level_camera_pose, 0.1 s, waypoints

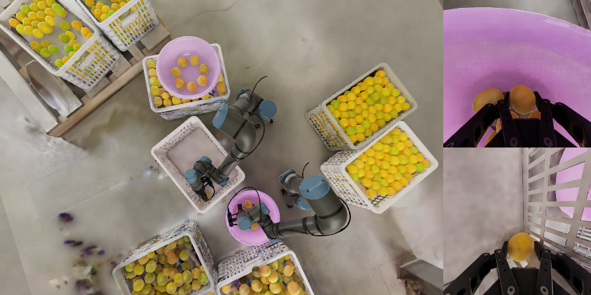R -106 1433 -228, 24 82 -52, 50 -56 -66, 63. L 140 1441 -334, 0 100 0, -20 0 98, 56. Camera 1473, 1 100 8, 100 -1 0
R473858193524582448550444434063 L535860166500600500480500598056

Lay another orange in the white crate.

R473858193524581447550443435065 L535859166500600501480499598013
